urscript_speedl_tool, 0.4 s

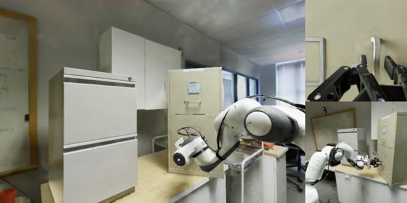R 296 303 1033, 49 6 87, -2 100 -6, 36. Camera 525, 0 -1 100, 100 1 0

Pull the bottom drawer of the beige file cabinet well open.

speedl(in_tool([-0.001, -0.001, 0.004, 0.00, -0.01, 0.01]), a=5)
rq_move(255)
